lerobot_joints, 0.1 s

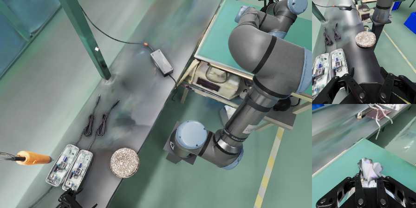R joints -180 -122 -92 -34 113 -42, -31 -1045 126, 39 -36 -85, -69 -72 -1, 40. L joints -74 -73 -145 -72 61 126, 264 106 84, -15 -55 -82, -96 27 0, 87. Camera 49 -90 1073, 15 -29 -95, -89 -46 0
{"right_j1.pos": -179.9, "right_j2.pos": -121.9, "right_j3.pos": -91.7, "right_j4.pos": -33.6, "right_j5.pos": 112.6, "right_j6.pos": -41.8, "right_grip.pos": 46, "left_j1.pos": -73.7, "left_j2.pos": -72.6, "left_j3.pos": -144.8, "left_j4.pos": -72.4, "left_j5.pos": 60.7, "left_j6.pos": 126.4, "left_grip.pos": 99}

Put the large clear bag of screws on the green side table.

{"right_j1.pos": -180.1, "right_j2.pos": -121.4, "right_j3.pos": -91.9, "right_j4.pos": -33.0, "right_j5.pos": 113.3, "right_j6.pos": -41.8, "right_grip.pos": 5, "left_j1.pos": -73.7, "left_j2.pos": -72.6, "left_j3.pos": -144.8, "left_j4.pos": -72.4, "left_j5.pos": 60.7, "left_j6.pos": 126.4, "left_grip.pos": 99}
